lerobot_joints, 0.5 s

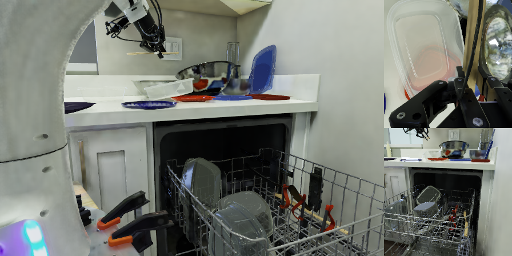R joints 53 16 -2 -102 -42 145 159, 515 554 192, 62 15 -77, 75 17 64, 20. Camera 2 -328 93, 59 78 -20, 80 -60 0
{"j1.pos": 53.1, "j2.pos": 15.9, "j3.pos": -1.8, "j4.pos": -102.1, "j5.pos": -42.1, "j6.pos": 144.8, "j7.pos": 158.7, "grip.pos": 23}

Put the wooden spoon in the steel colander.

{"j1.pos": 59.7, "j2.pos": 29.2, "j3.pos": -5.4, "j4.pos": -84.1, "j5.pos": -39.8, "j6.pos": 140.5, "j7.pos": 159.2, "grip.pos": 0}
